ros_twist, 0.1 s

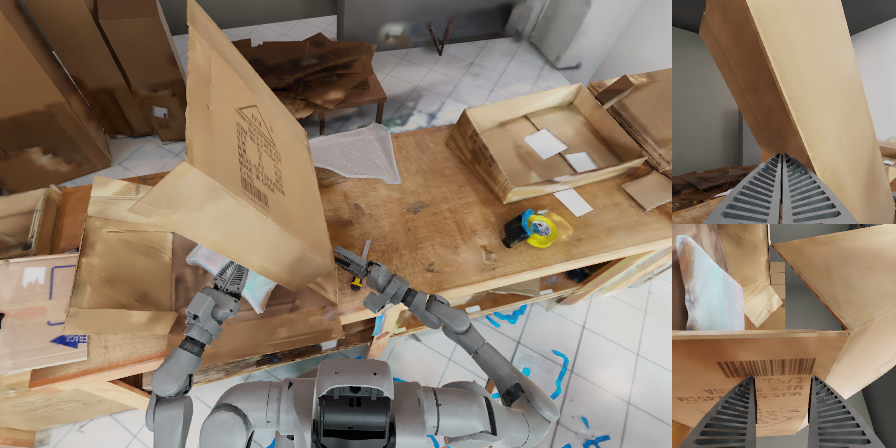R 471 34 244, 52 85 1, -1 -1 100, 61. L 367 280 420, 93 -36 9, -36 -93 1, 0. Camera -106 42 1309, 55 0 -84, 3 -100 2

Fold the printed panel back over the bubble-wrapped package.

right_twist: {linear: {x: 0.000, y: 0.000, z: 0.000}, angular: {x: 0.00, y: 0.00, z: 0.00}}
right_gripper: {position: 0.061}
left_twist: {linear: {x: -0.005, y: 0.015, z: -0.054}, angular: {x: 0.01, y: 0.03, z: 0.02}}
left_gripper: {position: 0.000}
